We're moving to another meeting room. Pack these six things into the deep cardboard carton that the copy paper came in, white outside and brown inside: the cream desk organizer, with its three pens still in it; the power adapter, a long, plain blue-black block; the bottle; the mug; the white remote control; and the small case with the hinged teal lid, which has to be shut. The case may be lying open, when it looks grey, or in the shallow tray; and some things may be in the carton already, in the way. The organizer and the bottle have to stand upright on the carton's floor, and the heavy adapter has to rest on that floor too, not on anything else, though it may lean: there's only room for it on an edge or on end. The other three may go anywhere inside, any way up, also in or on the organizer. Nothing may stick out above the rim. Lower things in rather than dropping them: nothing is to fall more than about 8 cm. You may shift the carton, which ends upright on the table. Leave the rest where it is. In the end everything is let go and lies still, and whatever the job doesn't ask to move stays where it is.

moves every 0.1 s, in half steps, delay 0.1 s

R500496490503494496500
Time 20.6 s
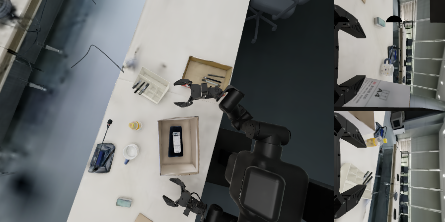C583 R505704304404527499499501600108e623730267 L495743161412529537538498592108e632714106

R500492478507486495500
R500480455516474493500
R501476439521466488500
R503472419528454483500e501444624
R504468403532444480500e486422642
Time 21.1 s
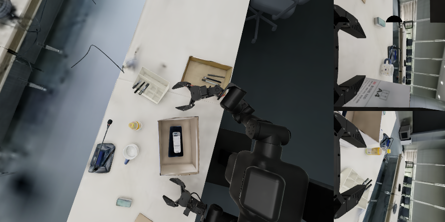C583 R505701291410538479473490596108e622723283 L495743161412529537538498592108e632714106

R509478400537442476500
R509486396539442477500
R512506392539442475500
R516522393540442473500
R519546398540444471500
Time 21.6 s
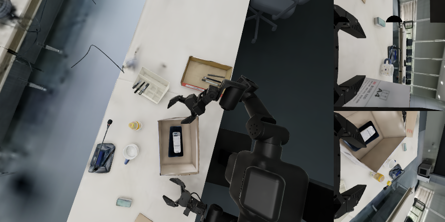C583 R509700263440566455425475562108e612700310 L495743161412529537538498592108e632714106

R522562404540446471500
R524588417538448469500
R523606429538452469500
R525624444535458466500
R524630448531460467500
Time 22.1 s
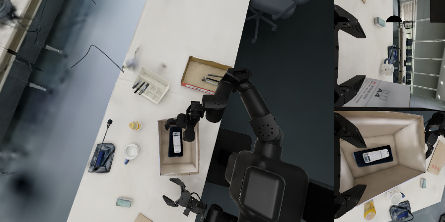C583 R515723243481591463402486517108e592683315 L495743161412529537538498592108e632714106

R519612463523472474500
R515594472518480481500
R507564483510490490500
R505546487503496493500
R499520496
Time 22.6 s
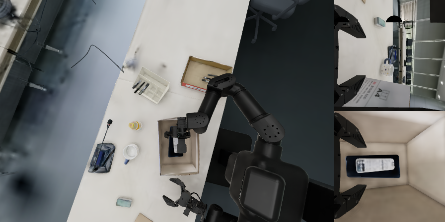C583 R518744237500597474400500501108e580684309 L495743161412529537538498592108e632714106

R502508498
hold
hold
Re495472507
Re487444514
R495496507e485428515
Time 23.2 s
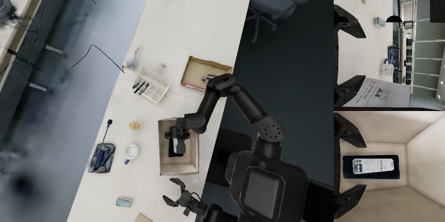C583 R518745236501596473400501501108e578680310 L495743161412529537538498592108e632714106

R495498505e485424514
R495498507e486416510
R492498511e486408508
R492498511e487406504
R496498511
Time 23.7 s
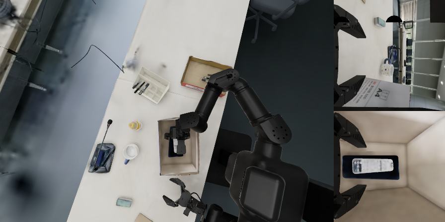C583 R518745236501597474400501499108e575667311 L495743161412529537538498592108e632714106

R497498507
hold
hold
hold
hold
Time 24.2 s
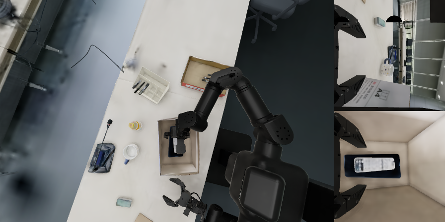C583 R518745237500597474400500501108e575661311 L495743161412529537538498592108e632714106

hold
hold
hold
hold
hold
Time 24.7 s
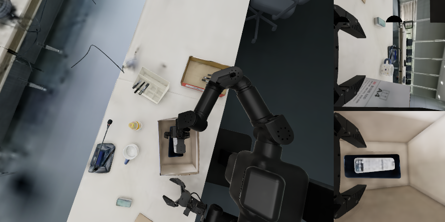C583 R518745237500597474400501501108e574660311 L495743161412529537538498592108e632714106

R501512496
R499524494
R502546488
R503558484
R507562483
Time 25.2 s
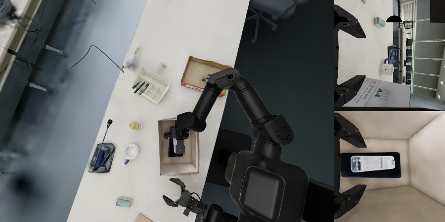C583 R517752235499597474400500501108e573663310 L495743161412529537538498592108e632714106

R507556485
R506544489
R504534491
R501528492
R503526493
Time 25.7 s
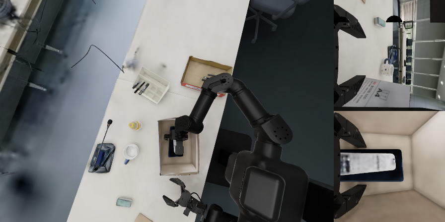C583 R517762232500597474400500501108e571668308 L495743161412529537538498592108e632714106

R505518495
R505508497
hold
hold
hold
R500500498500498500460
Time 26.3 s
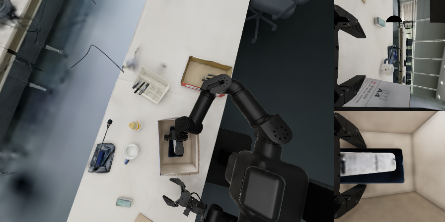C583 R518764232500597474400501501108e570669307 L495743161412529537538498592108e632714106

R500500500500498500460
R502500500500500500460
R500500500500500500460
R500500500500500500460
R500500500500500500460
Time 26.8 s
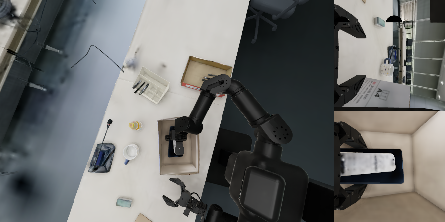C583 R518764232500597474400500500096e570669307 L495743161412529537538498592108e632714106

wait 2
R500486500
R500474500
R498444498
R491420494
R486392489
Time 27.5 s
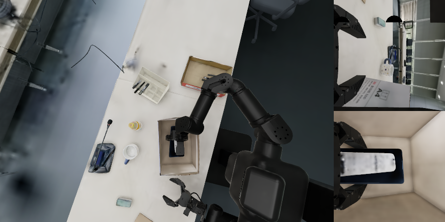C583 R519757232502597475400502501096e570665308 L495743161412529537538498592108e632714106

R484376487499502506490
R480356486499502506490
R482348488
R480344500500504508490
R482346511500508508490
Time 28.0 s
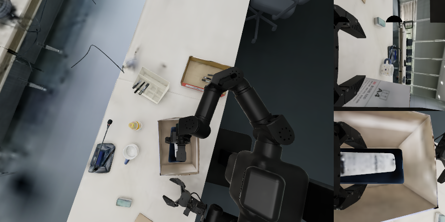C583 R518725230502597475400503504096e571652308 L495743161412529537538498592108e632714106

R482364533501510506490
R480382553499512506490
R479408590499518506490
R481422612499522504490
R486446632500526502490
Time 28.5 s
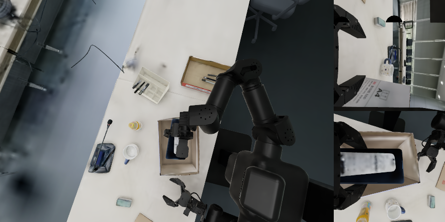C583 R516699247498597475401502516096e581641313 L495743161412529537538498592108e632714106

R486460638499526504490
R489480644499526504490
R491492645500526502490
R496512644500526500490
R496524642500526502490
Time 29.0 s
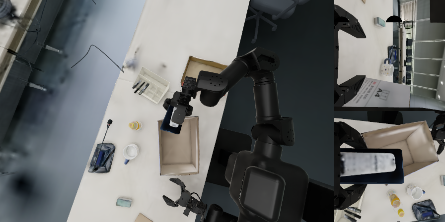C583 R514696282491597477407500536096e598644321 L495743161412529537538498592108e632714106

R501546624498524502490
R503564606498522502490
R504590574500516500490
R506606554500514500490
R510628524498510498490
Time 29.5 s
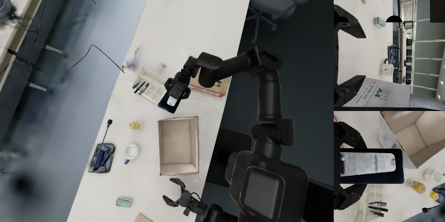C583 R514715306486597478414499551096e608652323 L495743161412529537538498592108e632714106

R513638508500510498490
R514634490500506498490
R515624483498504498490
R512602482
R507584485500502498490
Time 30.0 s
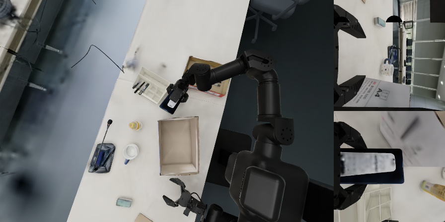C583 R517746305486597479418500557096e608658324 L495743161412529537538498592108e632714106

R501556492
R501538494
R496516499
R494504499
R492496499
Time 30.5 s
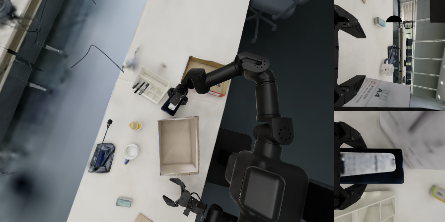C583 R518756304486597479418501557096e606660324 L495743161412529537538498592108e632714106

R494494499
R494494499
R494494499
R494496499
R494496499
R496496499
R498496500
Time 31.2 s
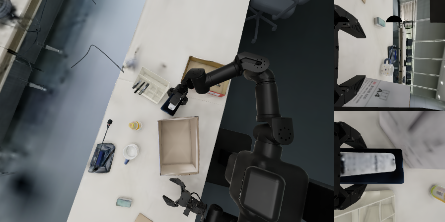C583 R517755304486597479418500557096e606660324 L495743161412529537538498592108e632714106

hold
hold
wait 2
R500512500
R500522500
R502532500
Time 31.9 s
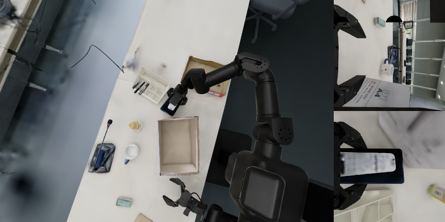C583 R516756304485597479418499557096e606660323 L495743161412529537538498592108e632714106

R506536501
R506534501498502500490
R506532501
R506530501
R506528501
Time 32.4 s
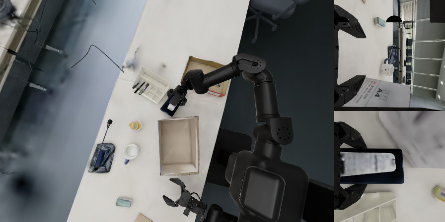C583 R516763304484596478418499558096e605662323 L495743161412529537538498592108e632714106

R504520501
R504510501
R504506501
R504504501
R504504501
R504504501
R504504501
R502504500
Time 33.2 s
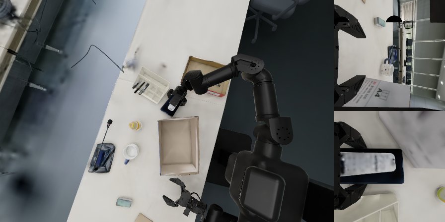C583 R517765304485596478418500558096e604662323 L495743161412529537538498592108e632714106

hold
hold
R502502500500500500514
R502500500500500500512
R500500500500500500511
R500500500500500500507
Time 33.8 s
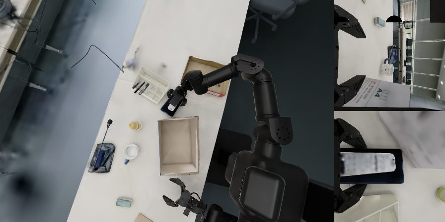C583 R517765304485596478418500558105e604662323 L495743161412529537538498592108e632714106

hold
hold
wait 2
R503486505
R505470507
R508442514
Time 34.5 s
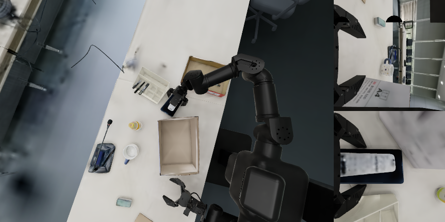C583 R517763304485596478418500558107e606661323 L495743161412529537538498592108e632714106

R509420518
R498406522500512502500
R489402524500522502500
R467408524500544502500
R450416529500562502500
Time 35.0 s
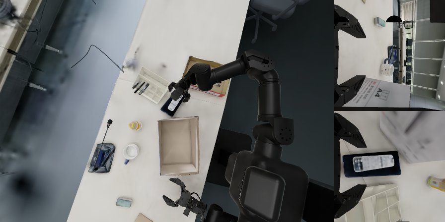C583 R517742310482596481431501572107e608657324 L495743161412529537538498592108e632714106

R440434529500562500500
R439448531500562500500
R441462532500562500500
R442472530498562500500
R441482532498564500500
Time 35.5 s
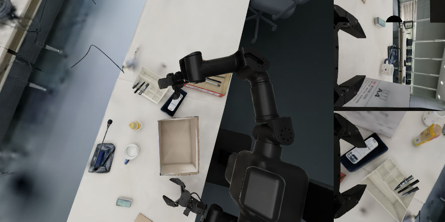C583 R502730318474596495481501598107e593654320 L495743161412529537538498592108e632714106

R441488532498566498500
R438496535499572496500e425492464
R434500537498574498500e424492459
R443510542501566496500
R451522534501556496500
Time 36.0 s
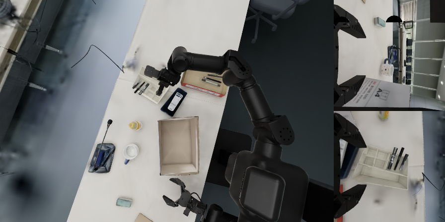C583 R486728327476597509542502591107e576654312 L495743161412529537538498592108e632714106

R468534520501534496500
R484538509501516496500
R495524505500506498500
R500512500
R502504502
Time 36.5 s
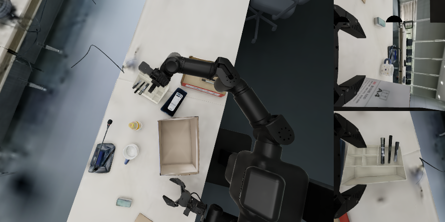C583 R481733329480597513556500583107e568656307 L495743161412529537538498592108e632714106

R502504500
R502504500
R502504500
hold
hold
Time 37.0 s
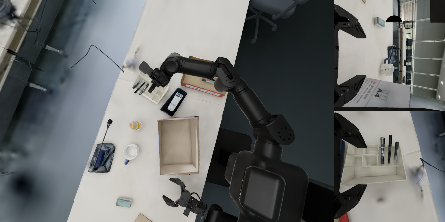C583 R482734330480597513556500583107e568656307 L495743161412529537538498592108e632714106

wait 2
R500500500500500500460
R500500500500500500460
R500500500500500500460
R500500500500500500460
R500500500500500500460
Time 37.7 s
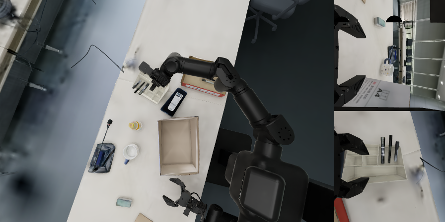C583 R482734330480597513556500583063e568656307 L495743161412529537538498592108e632714106

R500500500500500500461
R500500500500500500473
R500500500500500500487
R500500500500500500495
hold
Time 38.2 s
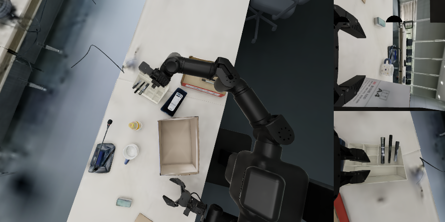C583 R482734330480597513556500583025e568656306 L495743161412529537538498592108e632714106

hold
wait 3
R498512502
R495522503
R495536505
R491544504
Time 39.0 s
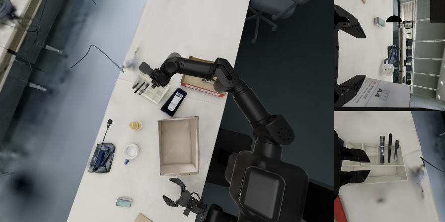C583 R481737330480597513556501583024e567658305 L495743161412529537538498592108e632714106

R493540503
R496532501
R495526503
R495524503
R498512502
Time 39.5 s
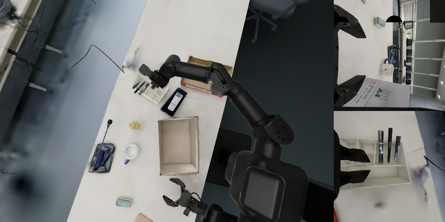C583 R479746331480597513556501583024e564660303 L495743161412529537538498592108e632714106

R500504498
hold
hold
hold
hold
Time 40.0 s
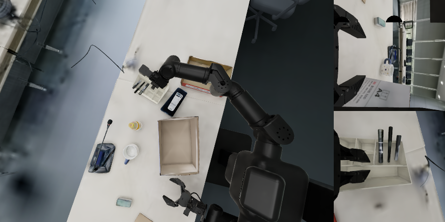C583 R479746331480597513556500583024e563661302 L495743161412529537538498592108e632714106

R498500500500500500475
R498500500500500500475
R498500500500498500484
hold
hold
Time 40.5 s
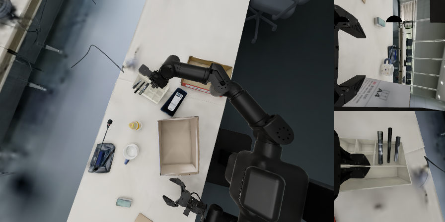C583 R479746331479597513556501583004e563661302 L495743161412529537538498592108e632714106

hold
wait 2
R504490501
R504480501
R502456502
R498438502
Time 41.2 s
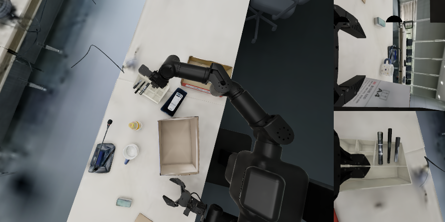C583 R481743331482597514555498583003e563658302 L495743161412529537538498592108e632714106

R491408492499492504498
R495392483499482504498
R498378469497468506498
R502374458497456506498
R506376446499452506498
